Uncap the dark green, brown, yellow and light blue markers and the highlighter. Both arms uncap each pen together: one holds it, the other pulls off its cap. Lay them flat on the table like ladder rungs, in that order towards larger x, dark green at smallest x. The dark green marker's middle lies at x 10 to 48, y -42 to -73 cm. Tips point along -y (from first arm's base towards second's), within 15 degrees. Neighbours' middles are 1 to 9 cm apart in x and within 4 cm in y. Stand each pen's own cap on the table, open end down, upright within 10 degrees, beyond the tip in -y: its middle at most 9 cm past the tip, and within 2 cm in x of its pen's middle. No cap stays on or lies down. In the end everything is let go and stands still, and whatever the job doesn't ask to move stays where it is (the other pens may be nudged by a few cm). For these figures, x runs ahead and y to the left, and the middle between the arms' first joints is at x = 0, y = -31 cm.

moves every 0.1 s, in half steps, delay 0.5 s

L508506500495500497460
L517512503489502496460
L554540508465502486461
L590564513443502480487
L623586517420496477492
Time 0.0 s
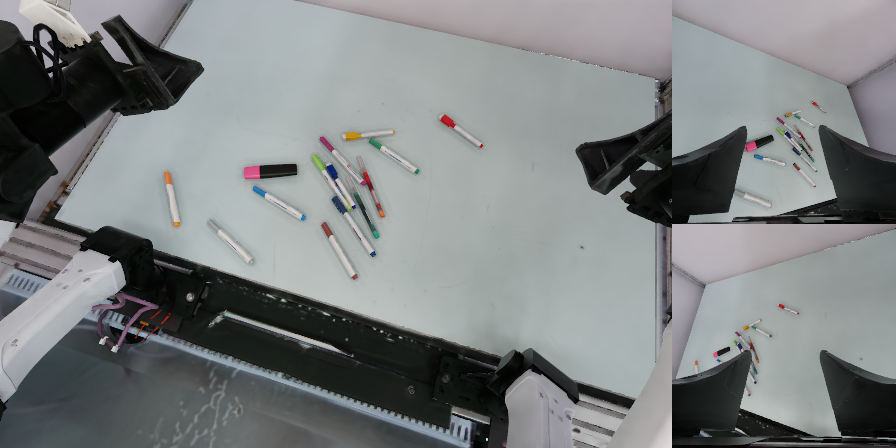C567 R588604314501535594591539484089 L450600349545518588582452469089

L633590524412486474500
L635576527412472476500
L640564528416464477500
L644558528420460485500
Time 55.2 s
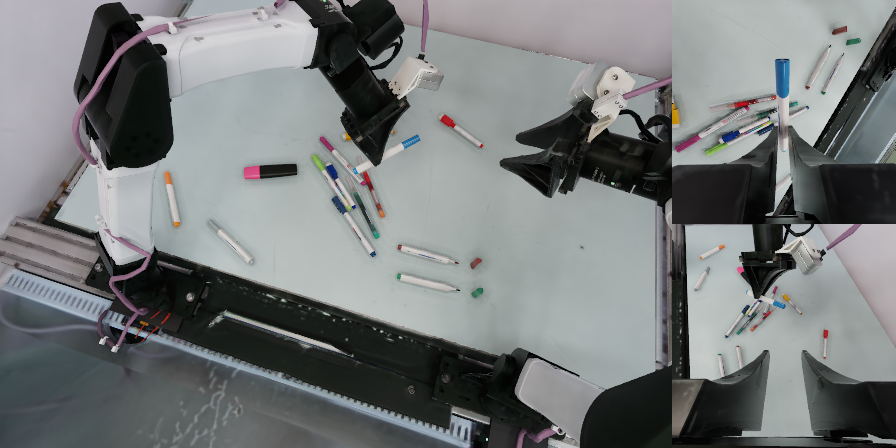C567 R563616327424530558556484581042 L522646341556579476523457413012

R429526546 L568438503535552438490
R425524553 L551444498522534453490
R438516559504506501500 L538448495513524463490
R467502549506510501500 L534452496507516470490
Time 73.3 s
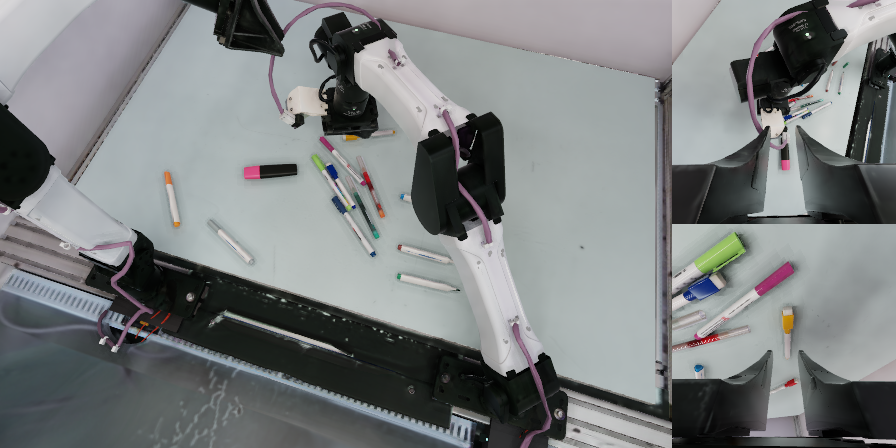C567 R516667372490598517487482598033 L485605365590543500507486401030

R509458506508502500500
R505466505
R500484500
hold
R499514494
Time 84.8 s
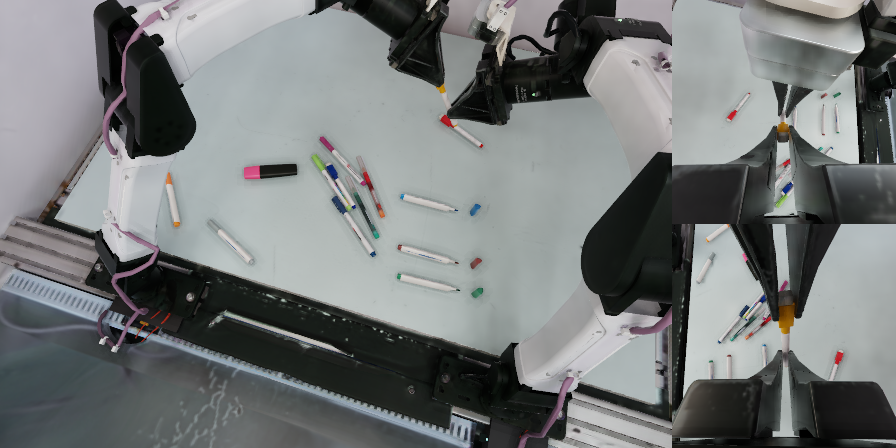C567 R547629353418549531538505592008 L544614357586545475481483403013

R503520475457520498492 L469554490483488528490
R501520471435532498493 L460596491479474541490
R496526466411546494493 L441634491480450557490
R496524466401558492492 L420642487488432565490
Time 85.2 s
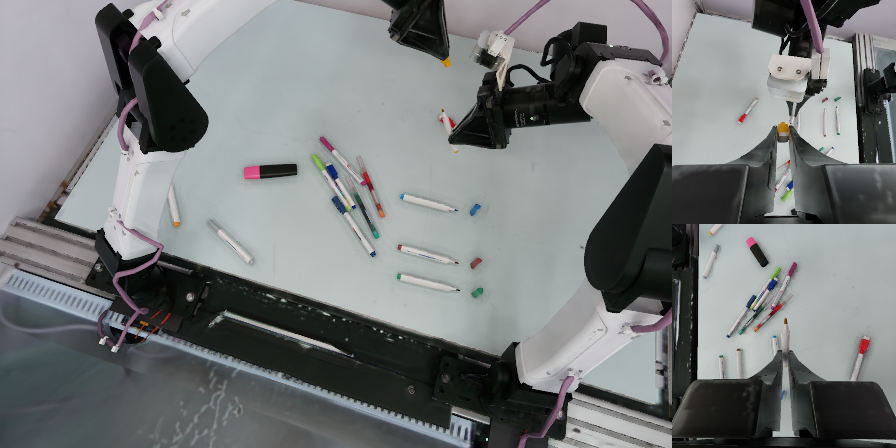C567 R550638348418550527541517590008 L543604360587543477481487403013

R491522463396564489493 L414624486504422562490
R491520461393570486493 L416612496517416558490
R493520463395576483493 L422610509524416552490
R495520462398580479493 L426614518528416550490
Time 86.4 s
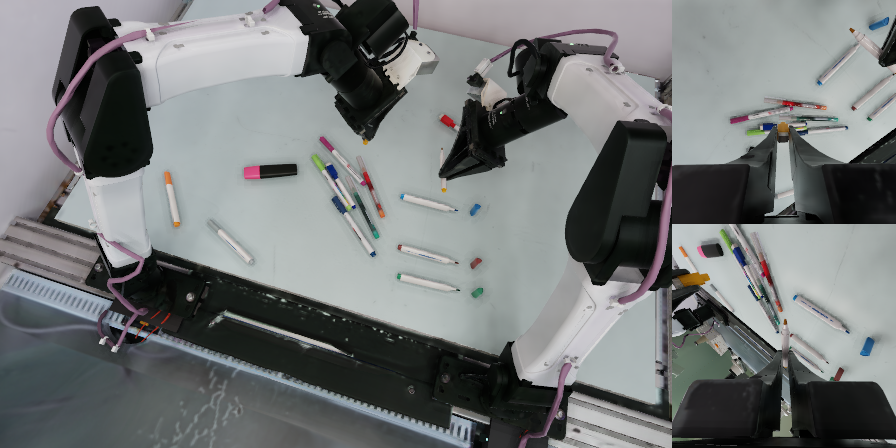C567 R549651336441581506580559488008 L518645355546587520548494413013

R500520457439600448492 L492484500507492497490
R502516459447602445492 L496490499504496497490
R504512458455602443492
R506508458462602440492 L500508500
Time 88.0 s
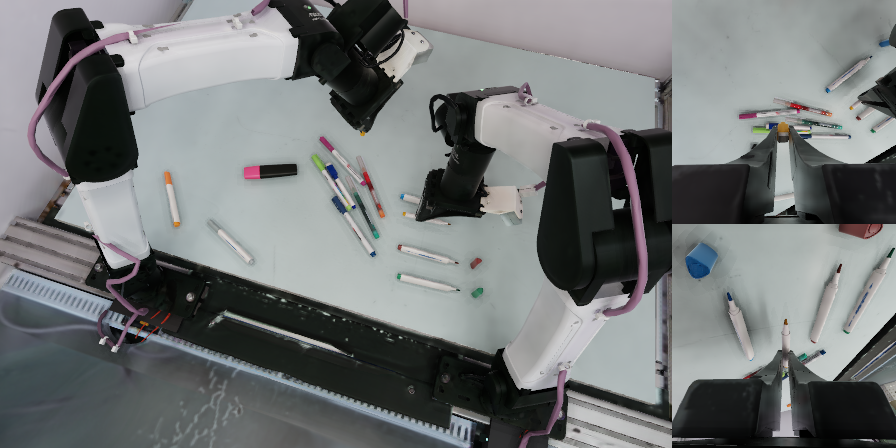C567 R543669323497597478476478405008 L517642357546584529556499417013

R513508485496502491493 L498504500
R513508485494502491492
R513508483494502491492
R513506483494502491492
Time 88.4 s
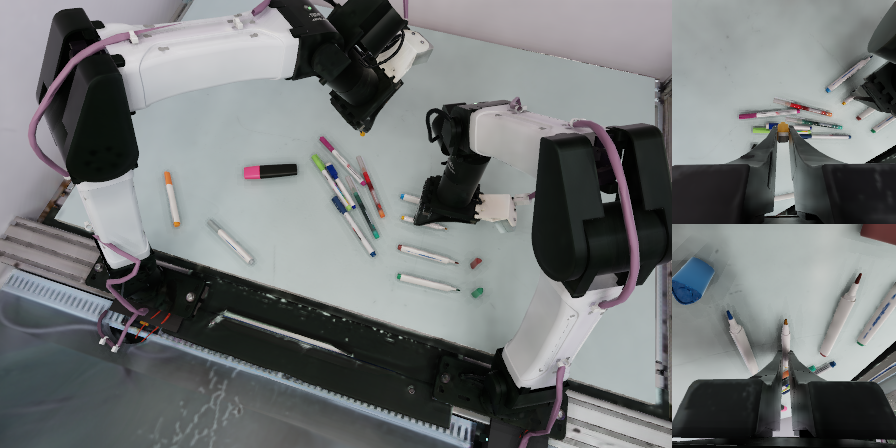C567 R543675324497598480473480406008 L517642357545584529556499417013

R511506484494502491492
R510504486495502495492
R508502486495500495492
R508502486495500495492
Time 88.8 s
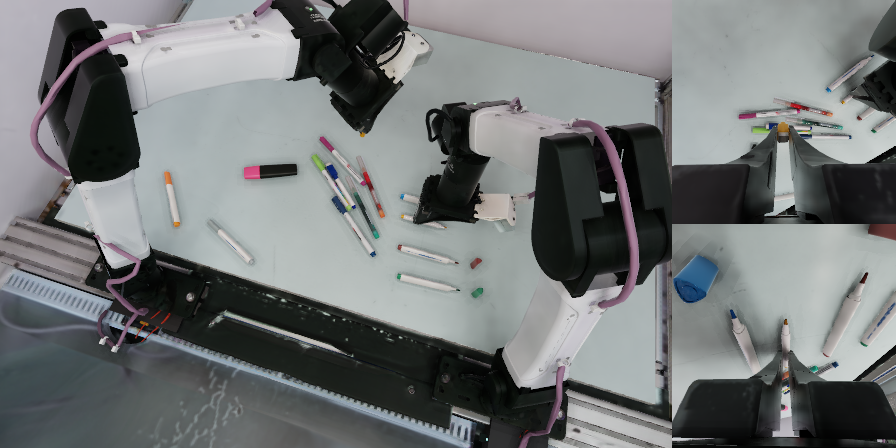C567 R543676324497598481473481406008 L517643357545584529556499417013

R508498486495500495492
R508494486495500495492
R508494486495500495492
R508496486495500495492
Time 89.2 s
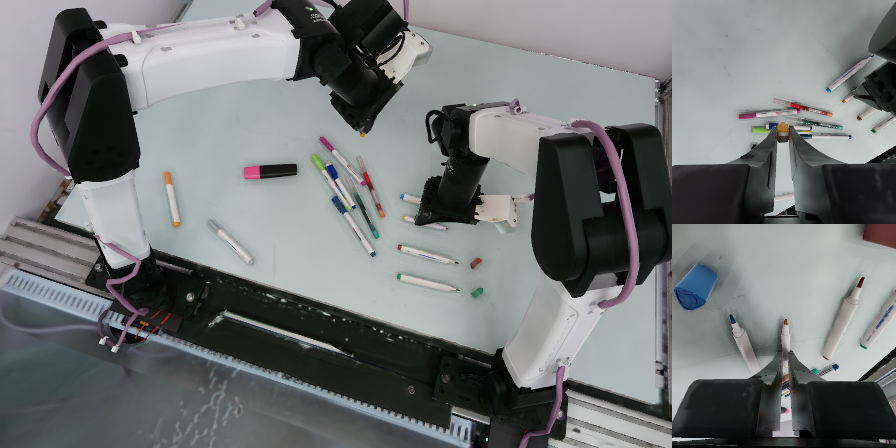C567 R544676324499598480472481406008 L517643357545584529556499417013

R508496486495498495492
R508496486495498497493
R508496488495498497492
R508496486495498497492
R508494486495498497492
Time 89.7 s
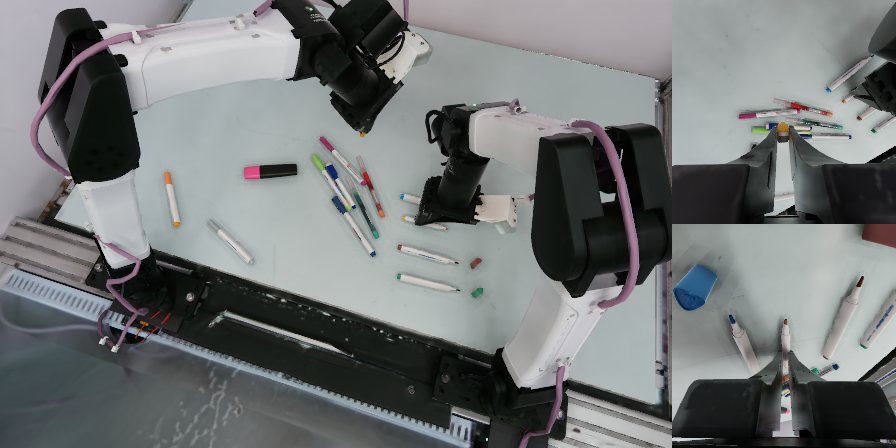C567 R544676324499598480471480406008 L517643357545584529556499417013

R508496486495498497492
R506490491495498497520
R505486493495498497520
R505482493495498497518
R505480505
R506472509
R504462509
R500428512
R497398515506500501500
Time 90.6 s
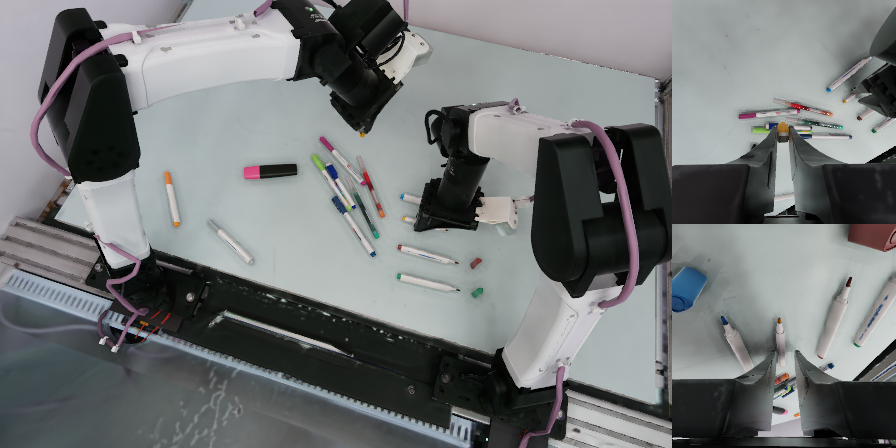C567 R544676322499597477471478407025 L517643357545584529556499417013

R497382515509500502500
R498378511509500504500
R512402498509494513500
R524426489510488520500
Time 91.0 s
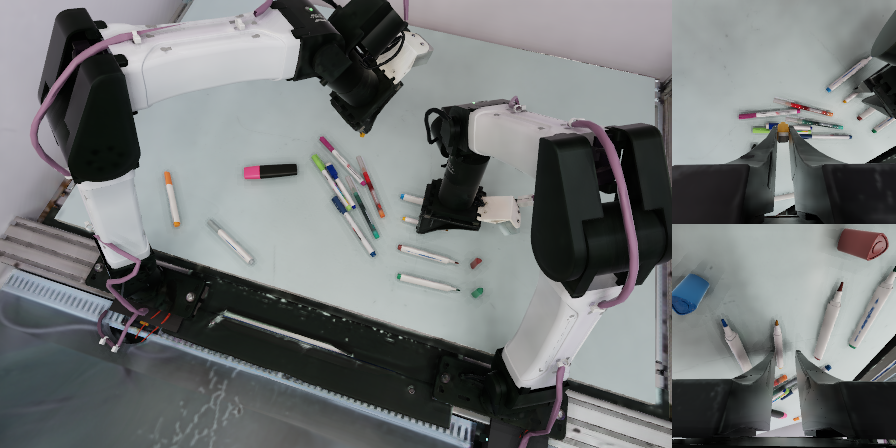C567 R545675321502597475471477407026 L517643357545584529556499417013

R544436485520476533500
R558436485533466545500
R562436484546456548500
R560434497558448548500
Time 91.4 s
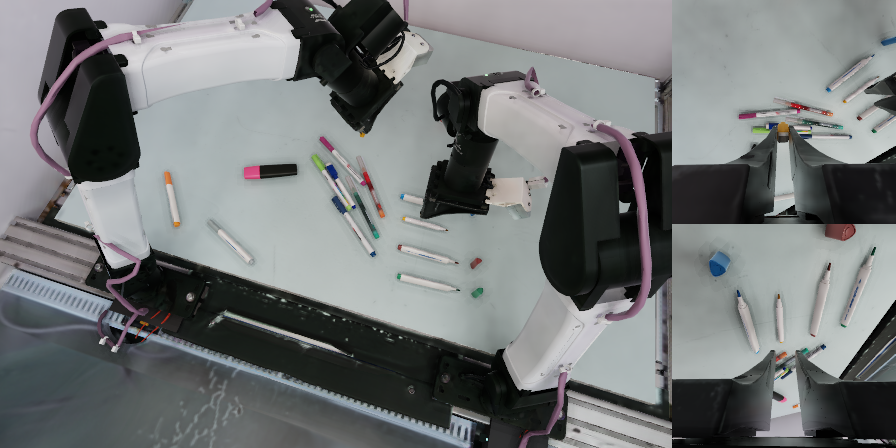C567 R545662323502598478472480406026 L517643357545584529556499417013

R556434504569440542500
R556436508576436536500
R558436507584434525500 L507502495
R561434509589434516500 L514504489500502500490
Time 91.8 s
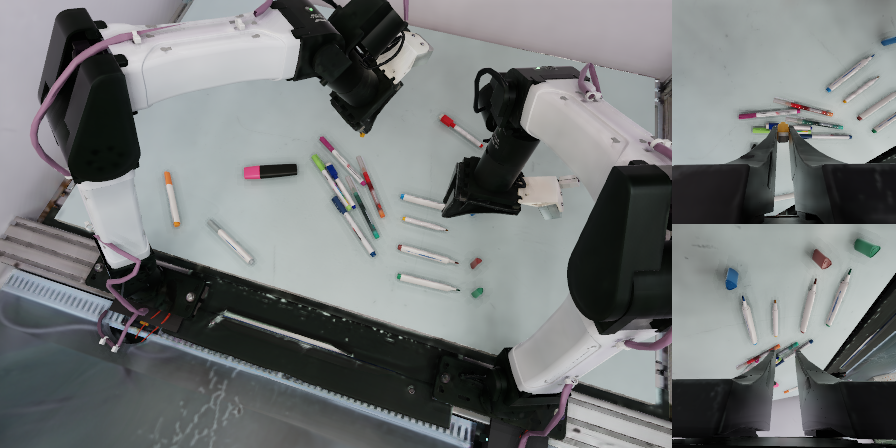C567 R554655320492598483479482404026 L517643357545584529556499417013

R563432508594434504500 L548514462500510500490
R565430512599434495500 L581524436500520500490
R567430512601434483500 L621532408500528500490
R569428511601436473500 L646528399501532496490
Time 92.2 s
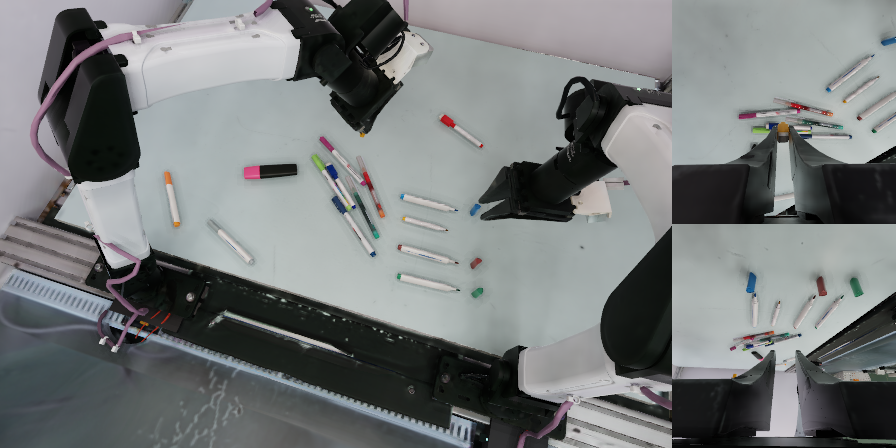C567 R564649317478598500496499400026 L517643357545584529556499417013

R571428511602436460500 L656516401504530491490
R574428512601438452500 L654512401504528489490
R578428512601440440500 L652512402502526489490
R580426513599442430500 L648516401500526492490
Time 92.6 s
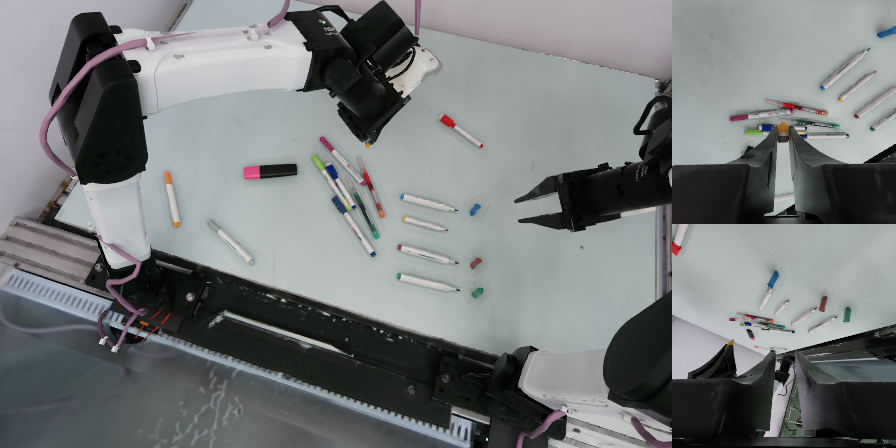C567 R577641314469591528520535409026 L521647351544586525550500413013

R582424513596446418500 L622522416499522494490
R584420513593448411500 L596528427499518496490
R586418512589450402500 L553538455498512498490
R588414512584452394500 L528542476
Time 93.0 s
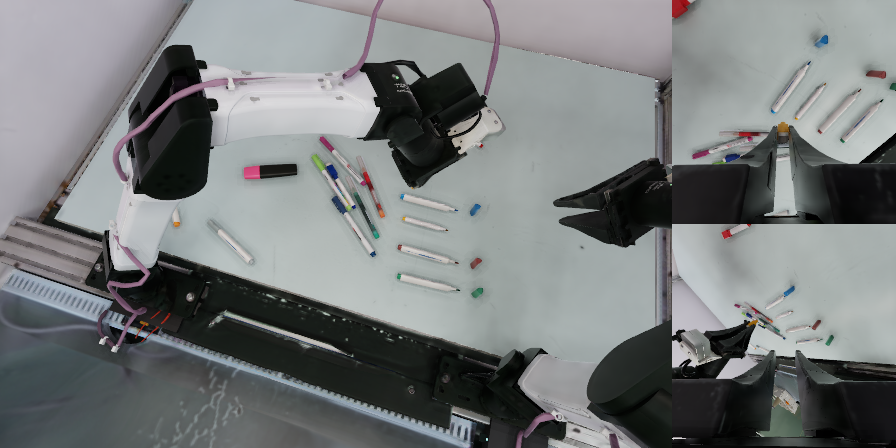C567 R588634311471580553545560434026 L544654334548586516532500405013

R584418513575456392500 L515542491
R578418514569460391500 L515544495
R560426515556468410500 L518544497499500494490
R544434516543474429500 L520538496500500492490
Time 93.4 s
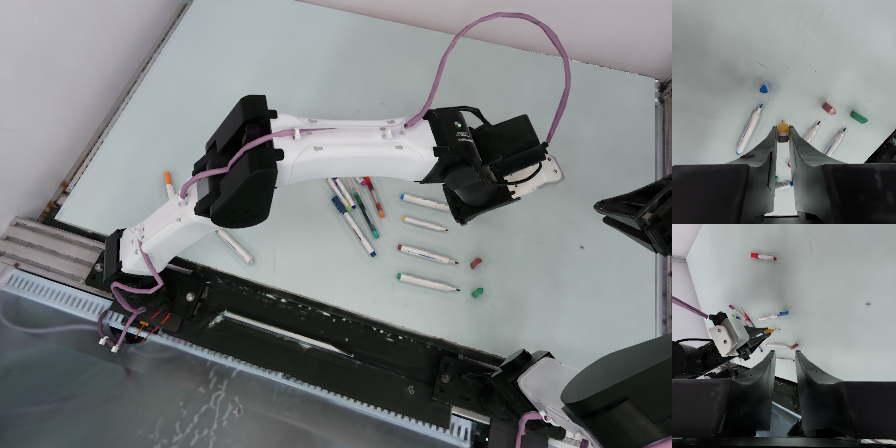C567 R600628309482565574573559466026 L562660321552585511520500402013

R526442519533478449500 L522524498500500492490
R516450517527482462500 L520514498500500492490
R509456515523486473500 L522504496500500492490
R507458513520488478500 L518504497499500492490
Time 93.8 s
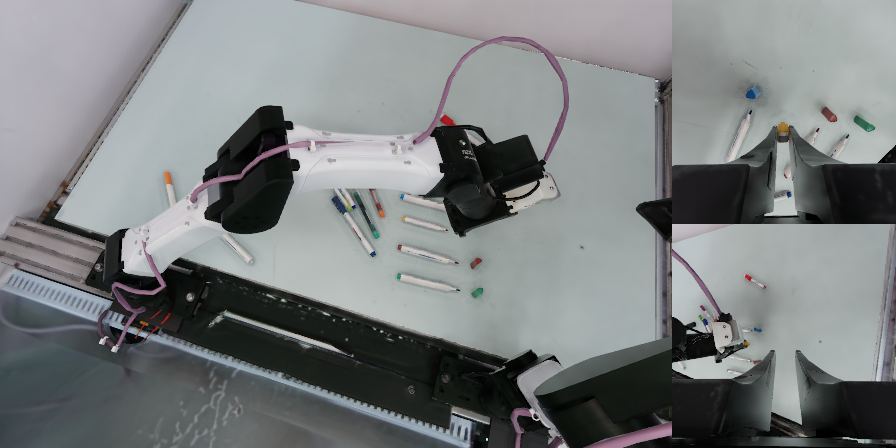C567 R611623308492551586593535488026 L563666319550586510519500402013

R507458513521490480500 L516506497499500494490
R506458511519490480500 L513506495
R504462511519490482500 L511504496
R502472510514492487500 L509504496
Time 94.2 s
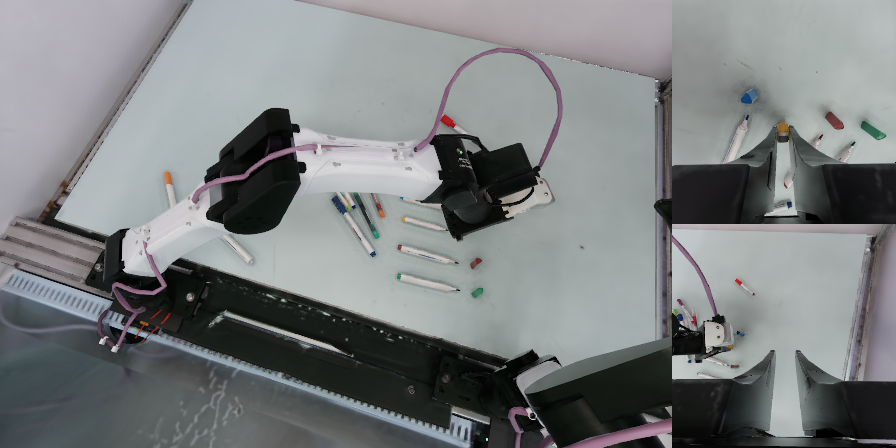C567 R616620308496544590599515497026 L563671319550586510519500402013

R501482508509494492500 L505504495
R501492504 L503504495
L501504494
L499504494
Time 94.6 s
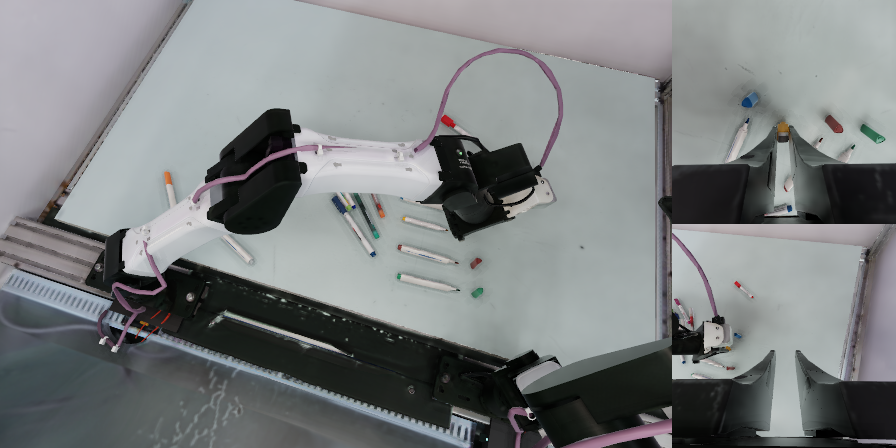C567 R616618309496540592600510500026 L564671320552585510519500402013

L499504494
L499504494
L499504494
L499504494
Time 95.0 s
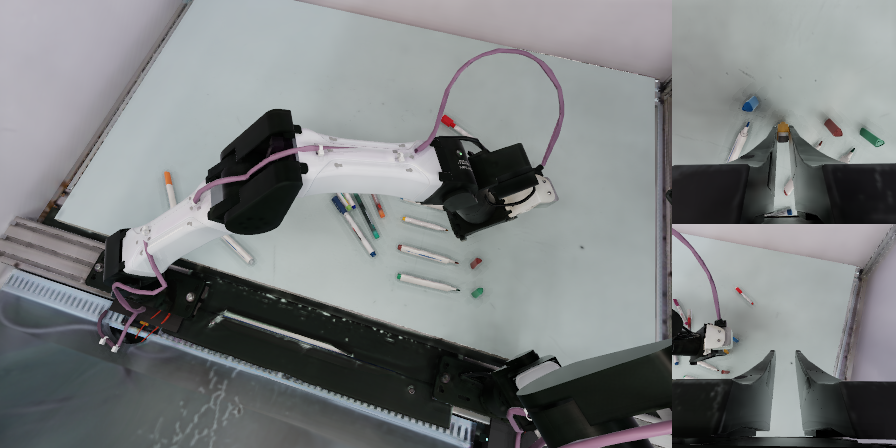C567 R616615310495535594600504504026 L565671320553584510519500402013

L499504496
L499504496
L500500498500502502518
L500496498500502502518
L498492498500502502517
L499474504
L502446512
L503434514503498493500
L505402513503498493500
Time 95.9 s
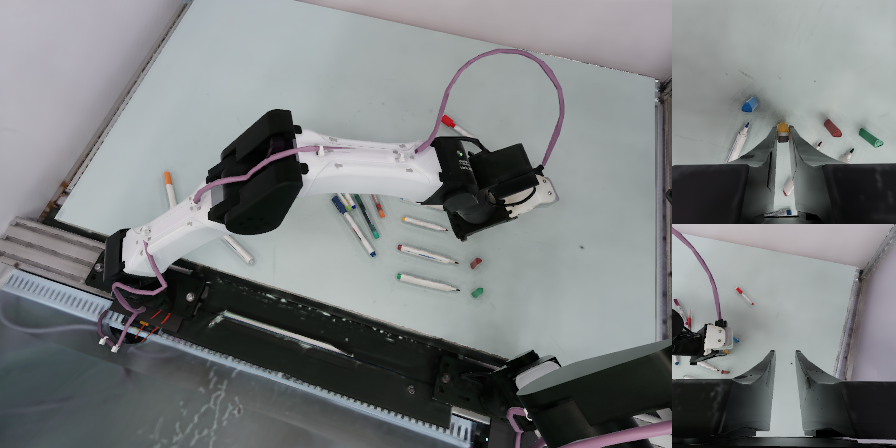C567 R616615310495535594600504504026 L565671319553584510518500402021

L503372514503498493500
L503354516503496493500
L497360515503496495500
L461406522495480505500
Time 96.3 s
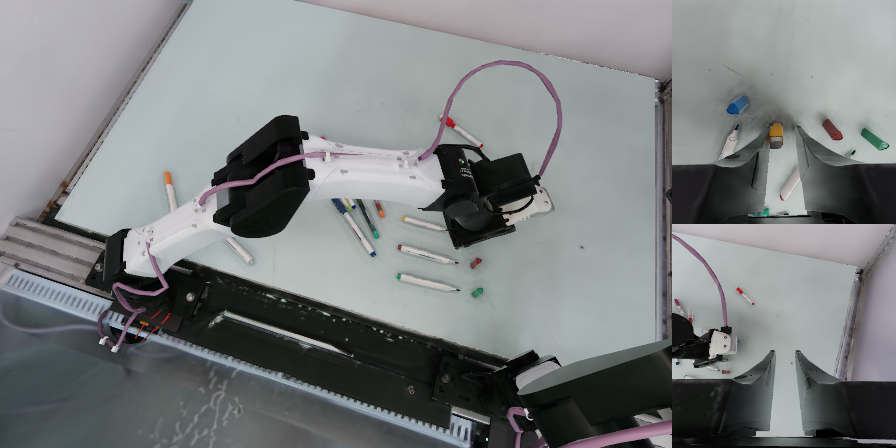C567 R616615310495535594600505504026 L564675318550586508517499402030

L432450527487464515500
L392484541472438526500
L370474553466418527500
L359444570465398521500
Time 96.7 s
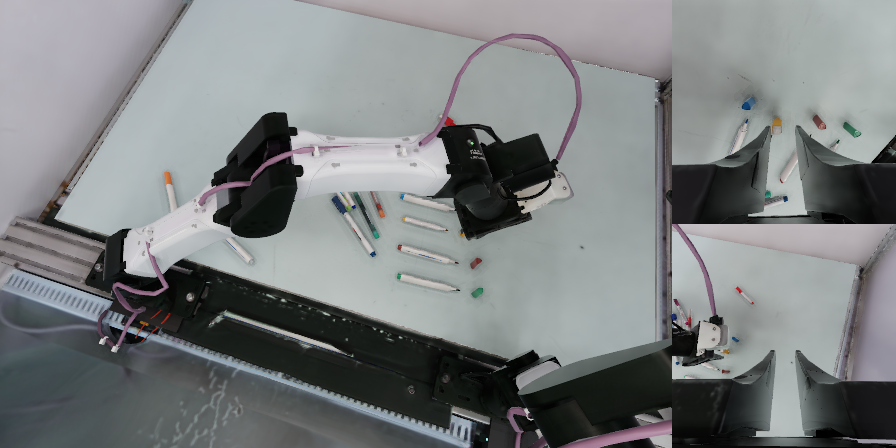C567 R616615310495536593600505503026 L567664318553585508517499401030

L362418577470388514500
L365414571472386513500
L365428562474384515500
L360444557475384519500
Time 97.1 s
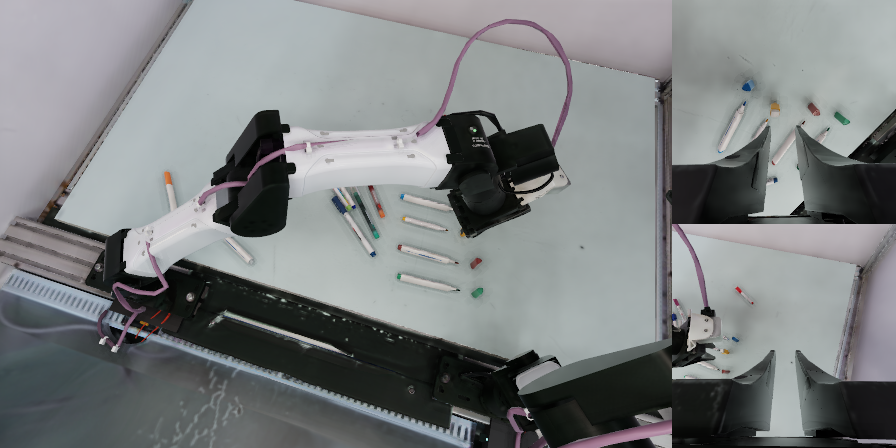C567 R616615310495536593600505503026 L563660317547588507527494404030

L354458554476384523500
L352458555478382525500
L354454554481382526500
L353452552483382526500
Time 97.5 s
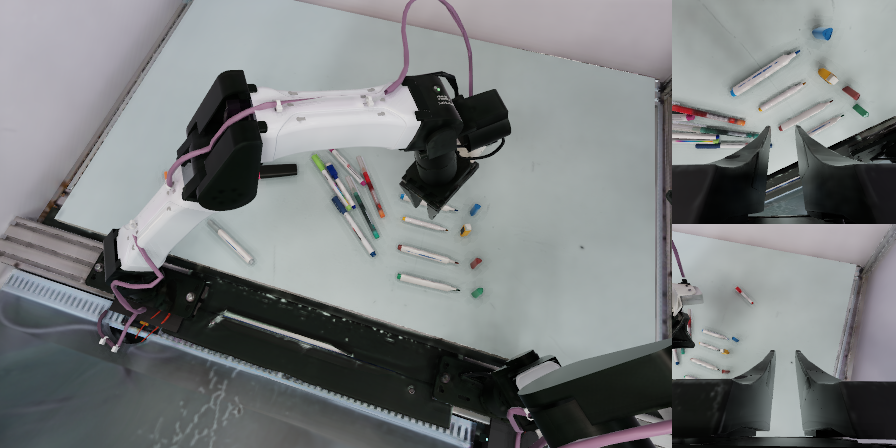C567 R616615310495536593600505503026 L543660325530595508569484429030

L351454549485384527500
L347458543486384531500
L347460539486384533500
L346462537486384535500
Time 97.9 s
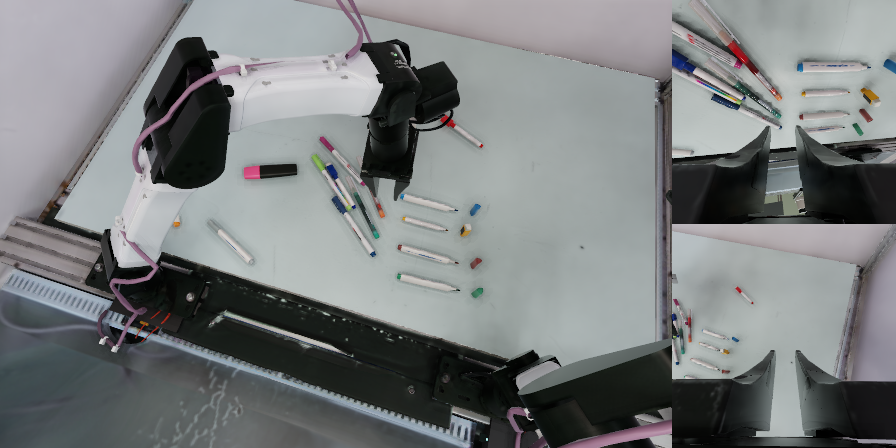C567 R616615310495536593600505503026 L523659333512599504598489485030

L346464534485386538500
L345464530485388539500
L344464526486390541500
L360470514487406539500
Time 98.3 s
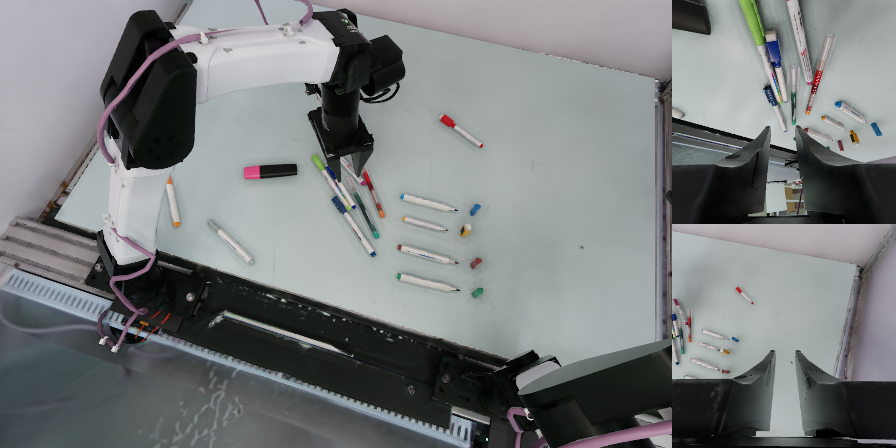C567 R616615310495536593600505503026 L508658340500600498594500533030

L377474505489420537500
L413492492493448528500
L438510483494470522500
L453508478497486517500
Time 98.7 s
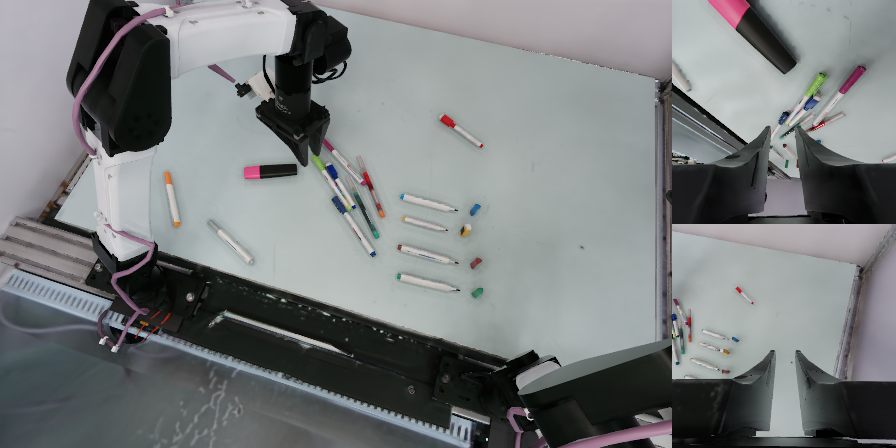C567 R616615310495536593600505503026 L487658350488598485555519581030

L465502486500494512500
L470492493501496508500
L471486495501498508500
L468484492500500508500
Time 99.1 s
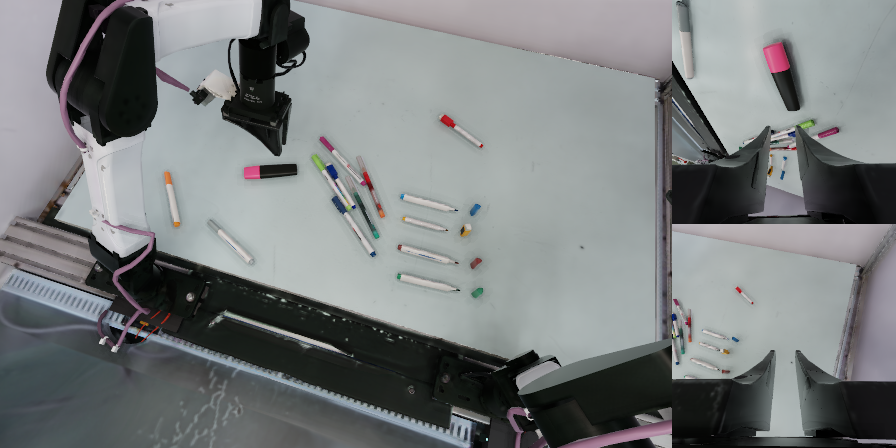C567 R616615310495536593600505503026 L475659355484596475520528594030

L468482490500500508500
L468482490500500508500
L468482490498500511500
L469480490500500508500
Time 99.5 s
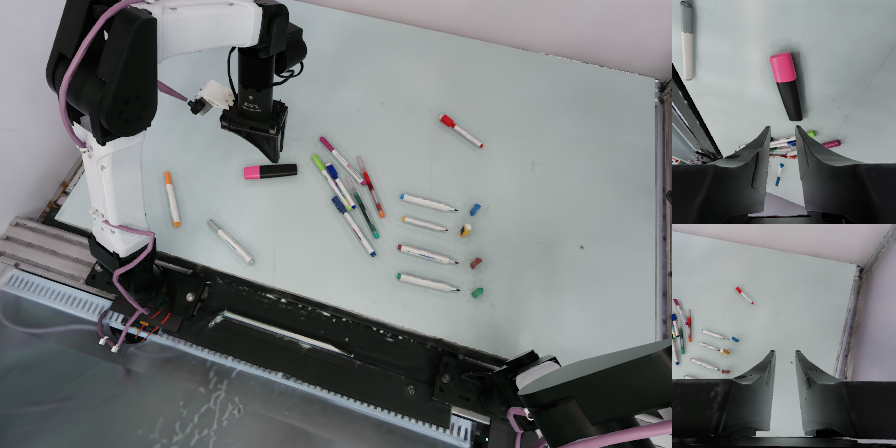C567 R616615310495536593600505503026 L473662353483595473514530594030

L476478492499500506500
L480480492
L489486494
L495496495
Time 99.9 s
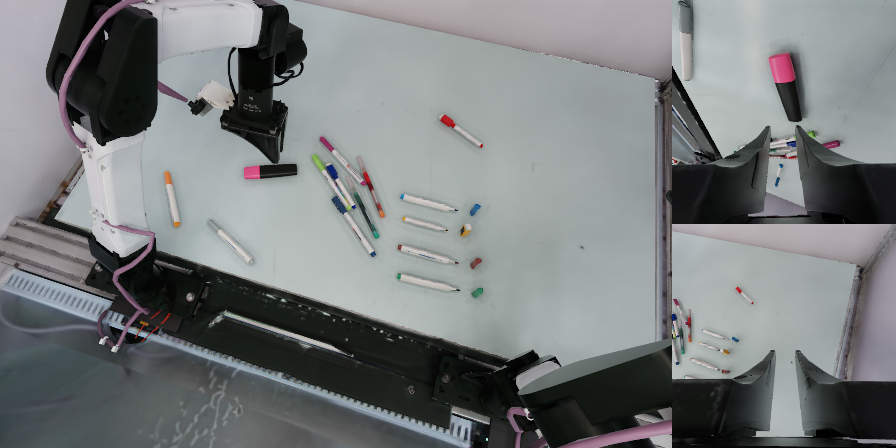C567 R616615310495536593600505503026 L473663353482595473513530595030

hold
L502504500
L502504500
L502504502
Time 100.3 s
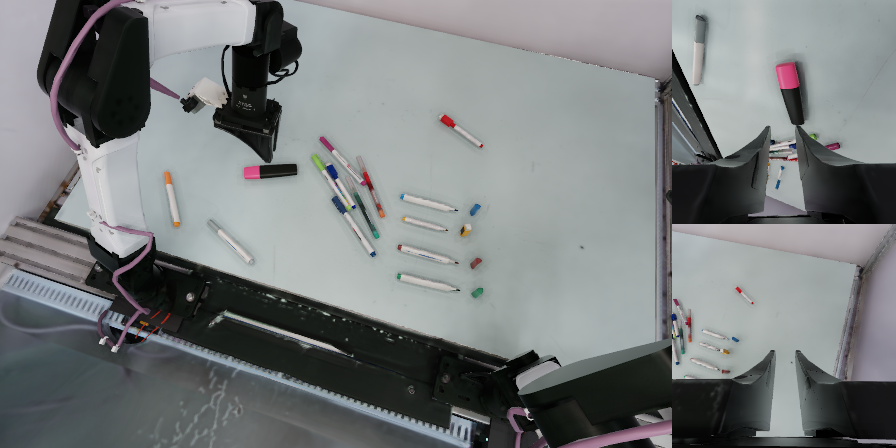C567 R616615310495536593600505503026 L470660353480594473512530595030

L504504501
L502504502
L502504502
L502504502
L502504502
L502504502
L502504502
L502504502
L502504500
L502504502
L506514501500500500524
L509526502500500500524
L511544504500498500517
L511554504
L511554504
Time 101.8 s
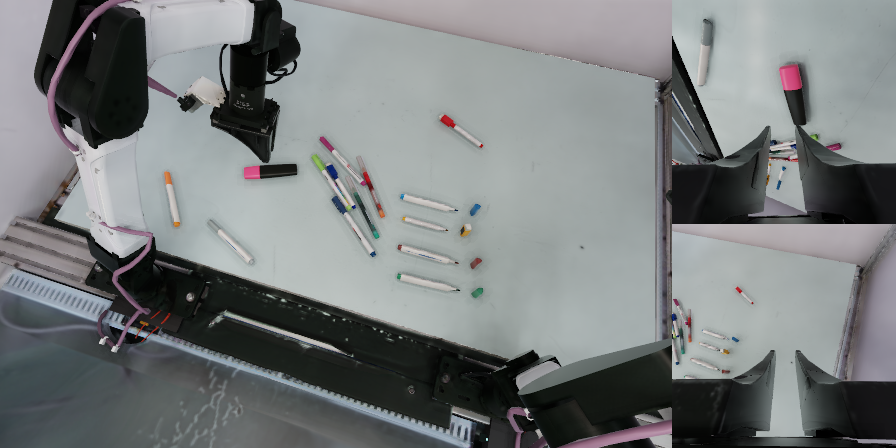C567 R616615310495536593600505503026 L469660352479594472512530594030

L513542506
L513534506
L511528506
L509528502
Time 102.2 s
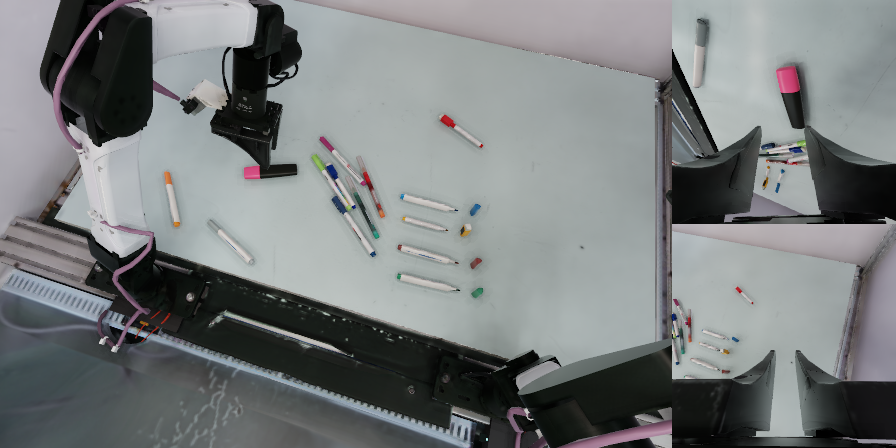C567 R616615310495536593600505503026 L469663352478593472512531594053

L508526500
L508526499
L508522499
L506520499
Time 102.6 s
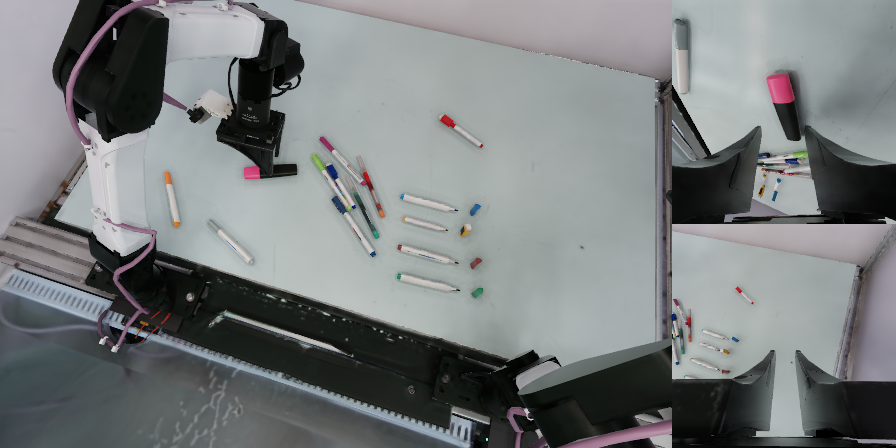C567 R616615310495536593600505503026 L470669353478593472512531594053

L506518499
L506514499
L506512499
L506512499
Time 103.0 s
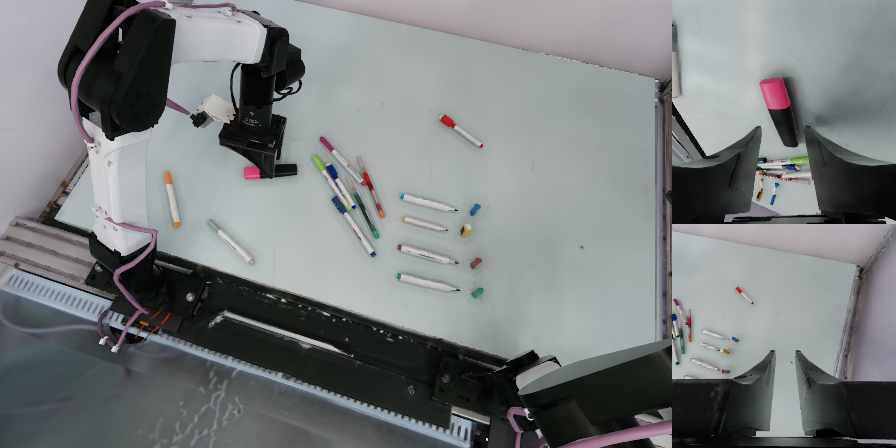C567 R616615310495536593600505503026 L470673353479594472512531594053

L506512499
L506512499
L506512499
L506512499
L506512499
R500500500500500500530 L506508499502498500460
R500500500500500500530 L506502499502498500460
R500500500500500500522 L506502499502498500460
L506502499502498500477
L506502501502498500477
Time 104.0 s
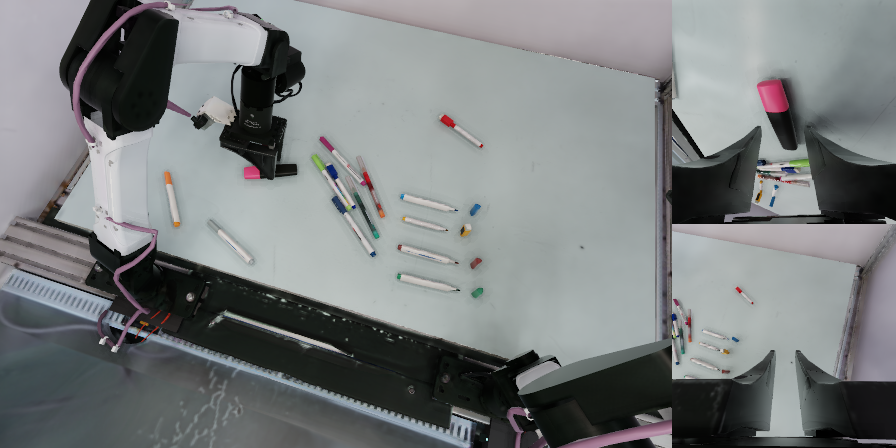C567 R616615310495536593600505503026 L470674353479594472512531594053

L504502501502498500477
L504492501
L504482501
L506448501
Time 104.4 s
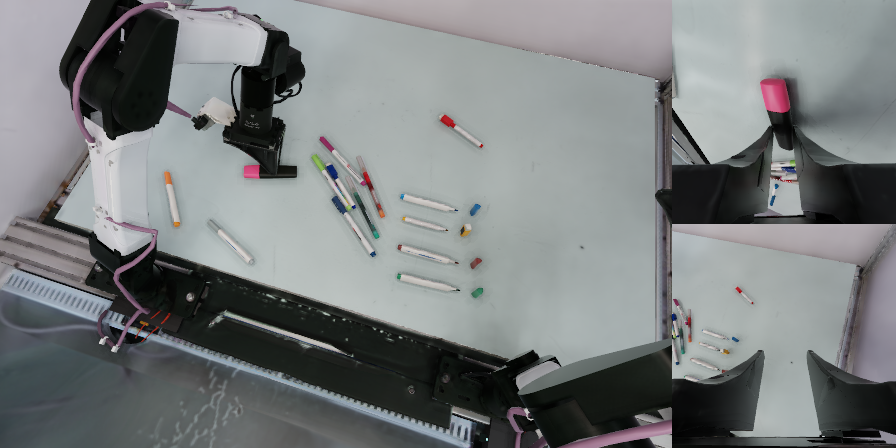C567 R616615310495536593600505503056 L470674353479594472512531594023

L504416501504498501478
L509408502504504497485
L512402500505508493500
L500500500500500500500
L500500500500500500500
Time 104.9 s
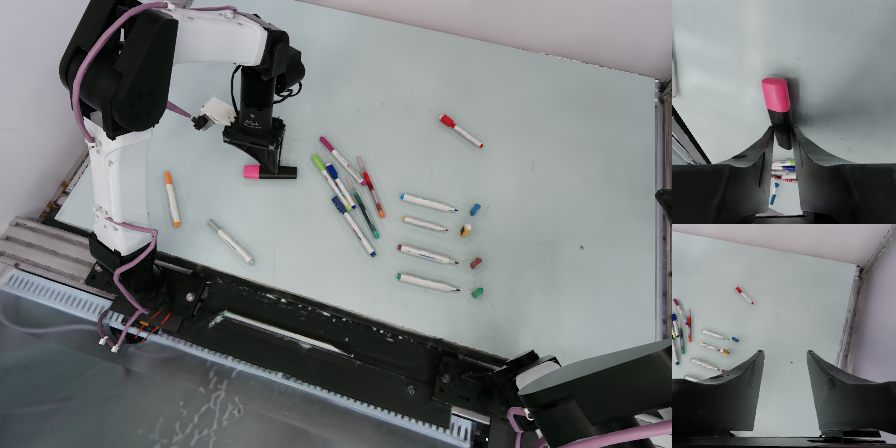C567 R616615310495536593600505503056 L470673353480593471512532594019

L500512498
hold
L505496505
L503496506
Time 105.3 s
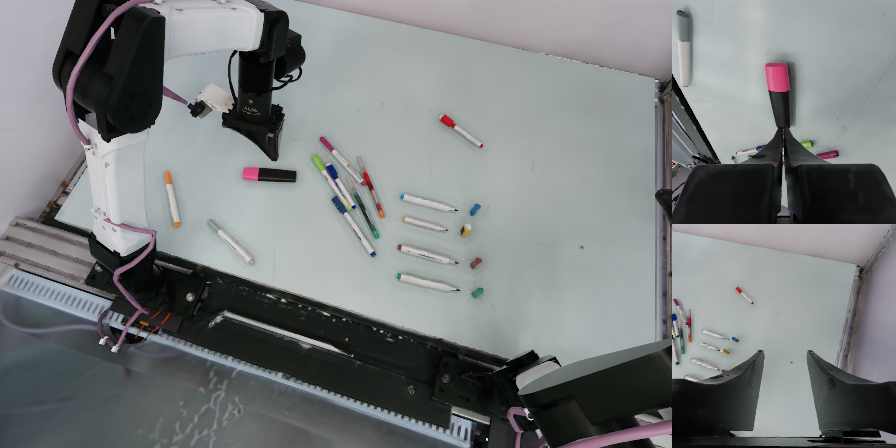C567 R616615310495536593600505503056 L471665354481594472513531594000

L503496506
L503496506
L505496503
L505496503
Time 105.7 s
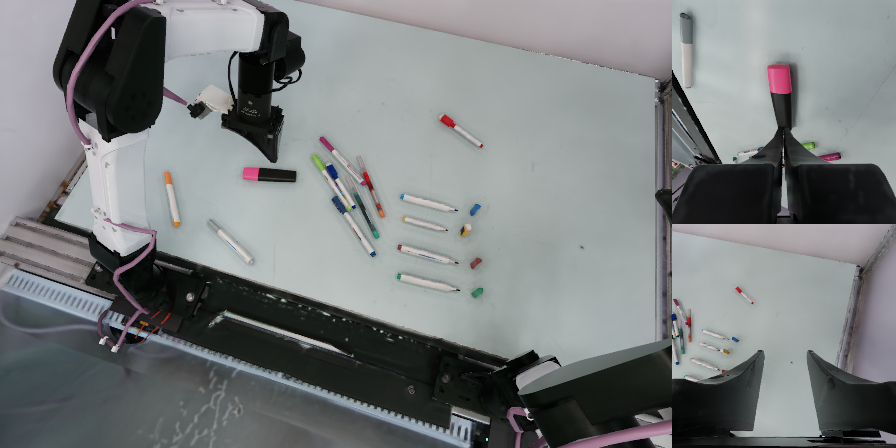C567 R616615310495536593600505503056 L471666353480593470513532594000

L503486504502500500540
L503478504502500500540
L503444504502500500533
L500412498
L494398491
L489396484500502502500
L478430472512512508500
L473462466525520514500
L471498467536528518500
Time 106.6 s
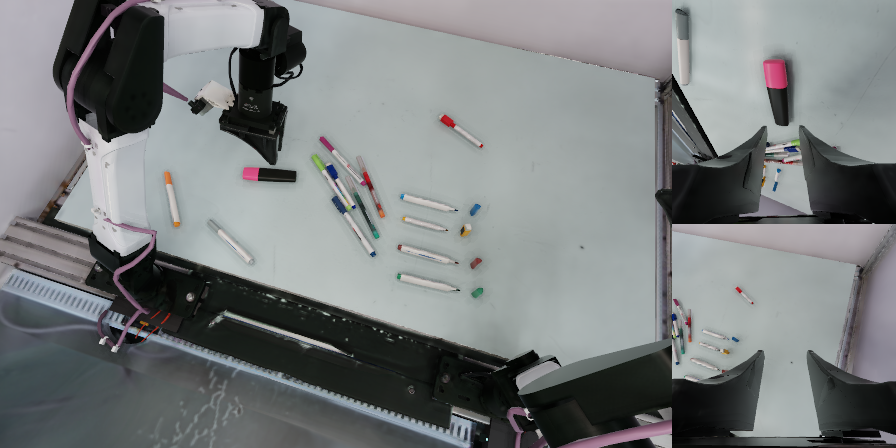C567 R616615310495536593600505503056 L472663355481594472513531594039

L470524473542532518500
L479546496537522513500
L488558512530514507500
L496546523523506502500
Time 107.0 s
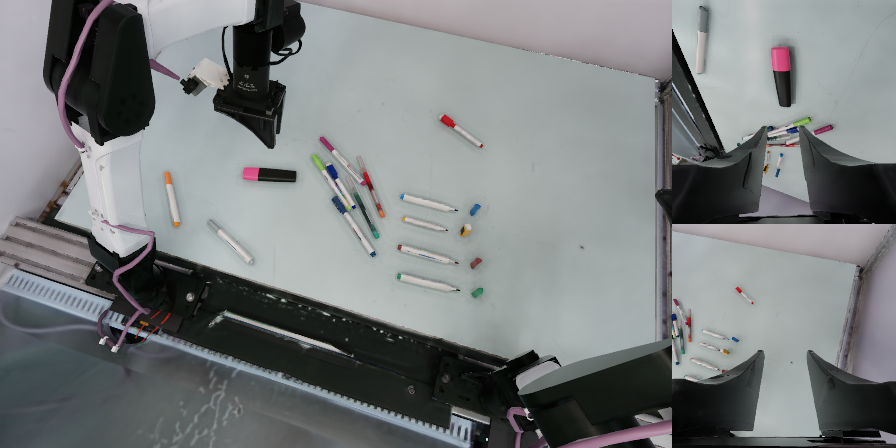C567 R616615310495536593600505503056 L472652355481595476515527595039

L500532520518504499500
L501516516514502499500
L500508508510502500500
L497504505507502503500
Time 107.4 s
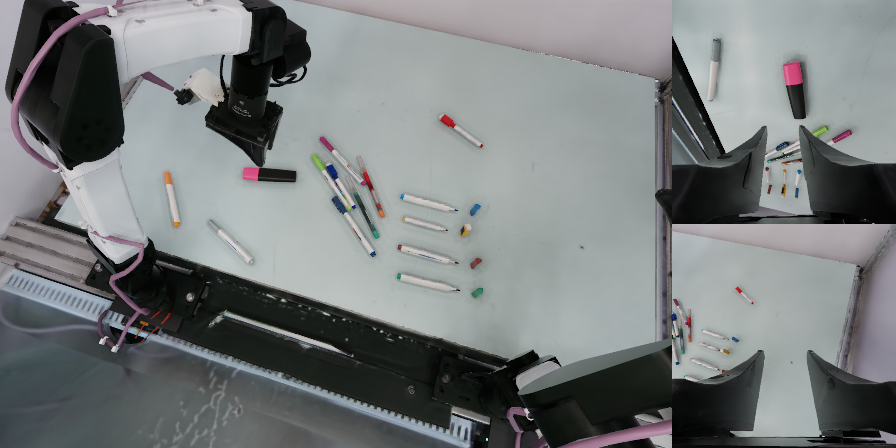C567 R616615310495536593600505503056 L468655348471595491526517595039

L494504501505502503500
L494502499505502503500
L494502499505502503500
L494502499
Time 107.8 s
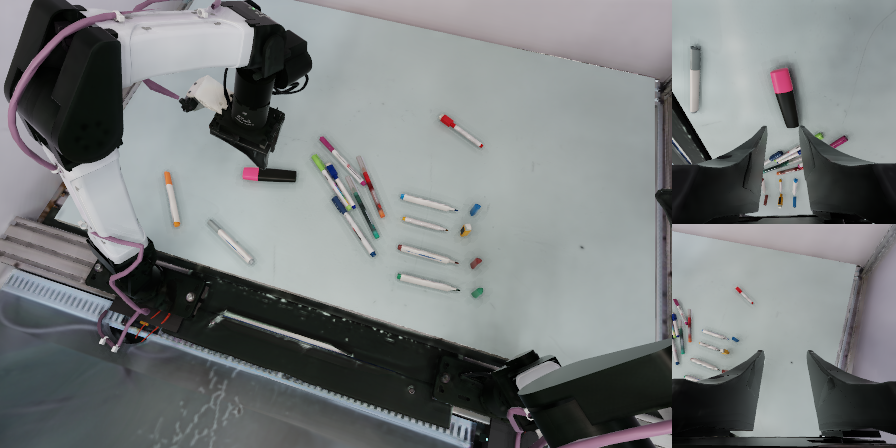C567 R616615310495536593600505503056 L469660351471596497528511595039

L496500499
hold
L500496502
L500494500
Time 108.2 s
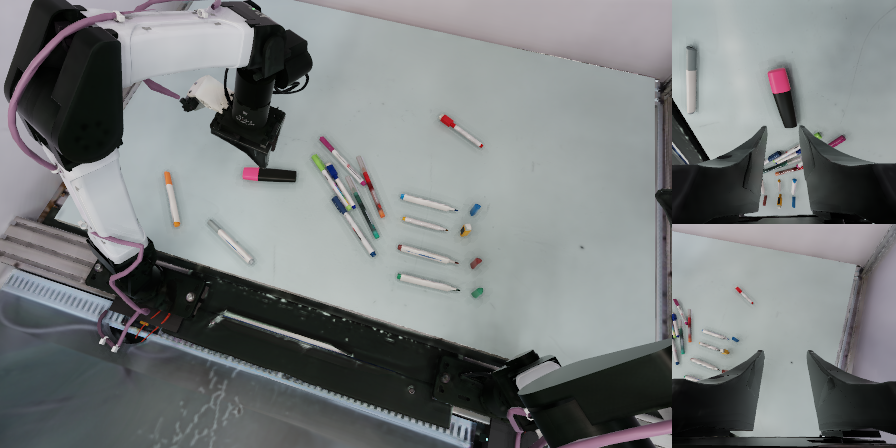C567 R616615310495536593600505503056 L469660351471596498528510596039

L500498500
hold
hold
hold
